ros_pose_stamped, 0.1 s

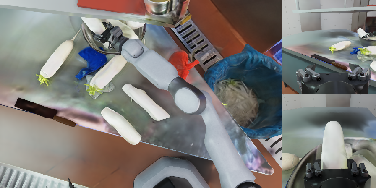R 929 -193 94, 87 14 -47, 16 -99 0, 64. L 412 321 187, 92 -27 -27, -28 -96 1, 90. Camera 323 -23 1260, 17 -12 -98, -59 -81 0
right_pose: {position: {x: 0.9294, y: -0.1932, z: 0.0943}, orientation: {x: -0.854, y: -0.069, z: -0.514, w: 0.042}}
right_gripper: {position: 0.0639}
left_pose: {position: {x: 0.4123, y: 0.3212, z: 0.1873}, orientation: {x: 0.789, y: -0.108, z: 0.598, w: 0.089}}
left_gripper: {position: 0.0898}

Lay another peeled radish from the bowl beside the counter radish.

right_pose: {position: {x: 0.9304, y: -0.1942, z: 0.0955}, orientation: {x: -0.854, y: -0.069, z: -0.514, w: 0.041}}
right_gripper: {position: 0.0230}
